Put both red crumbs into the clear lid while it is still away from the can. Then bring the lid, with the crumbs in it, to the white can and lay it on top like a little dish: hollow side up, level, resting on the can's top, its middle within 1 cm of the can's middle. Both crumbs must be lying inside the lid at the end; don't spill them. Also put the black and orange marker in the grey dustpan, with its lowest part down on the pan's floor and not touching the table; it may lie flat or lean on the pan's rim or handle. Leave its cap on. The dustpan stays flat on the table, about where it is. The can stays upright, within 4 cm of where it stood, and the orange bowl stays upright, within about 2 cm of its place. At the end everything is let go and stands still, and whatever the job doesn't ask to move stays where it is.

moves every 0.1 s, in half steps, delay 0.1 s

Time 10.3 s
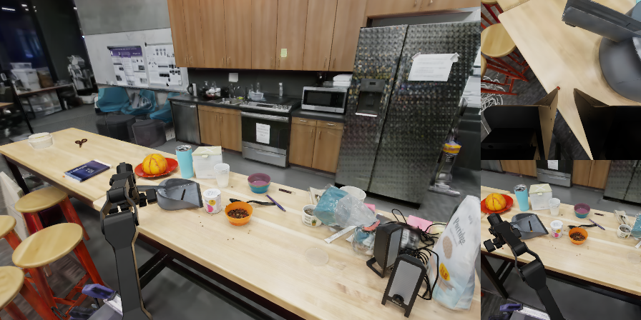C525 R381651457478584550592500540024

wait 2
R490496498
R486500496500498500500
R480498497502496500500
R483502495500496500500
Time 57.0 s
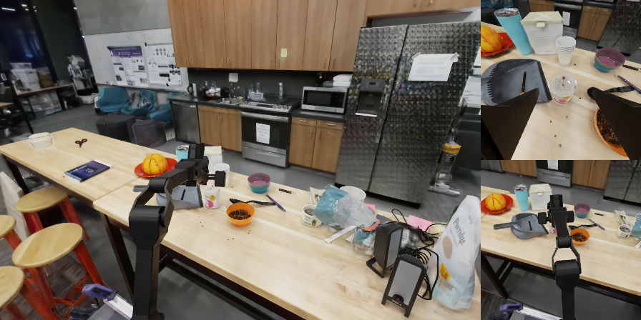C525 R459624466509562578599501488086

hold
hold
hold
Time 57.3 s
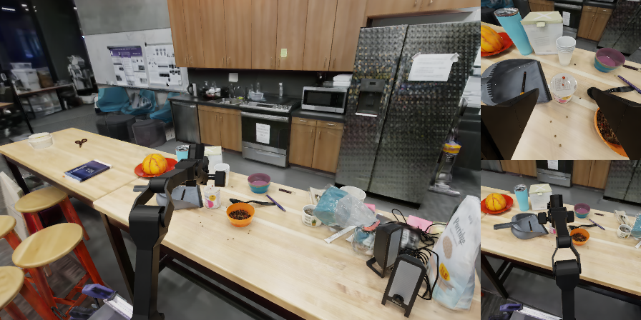C525 R459624466509562578599501488086

done
